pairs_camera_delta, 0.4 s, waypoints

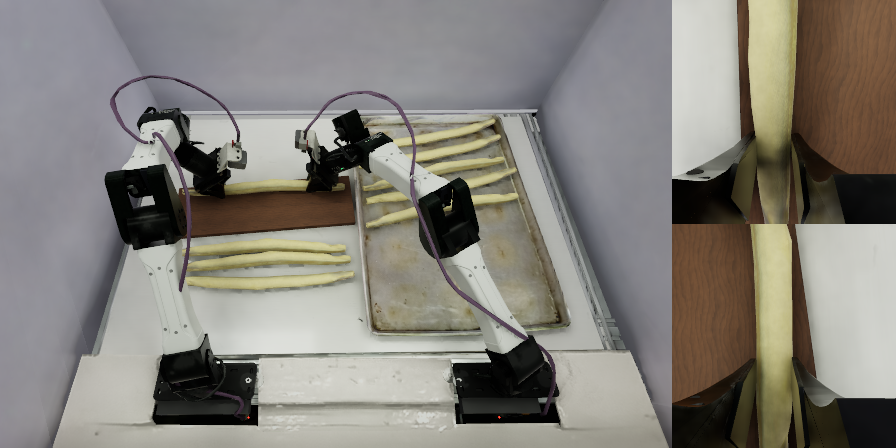R -72 -108 1004, -85 26 46, 2 -86 51, 28. L -296 -93 998, 54 35 77, 16 85 -50, 27. Camera 859, 1 -50 -87

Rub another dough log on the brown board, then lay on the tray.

R: position x=+1 y=-1 z=+1 rotation rx=+1.1 ry=-0.7 rz=-0.7 grip=-15 | L: position x=+0 y=+1 z=+0 rotation rx=+0.3 ry=+0.1 rz=+0.5 grip=-16
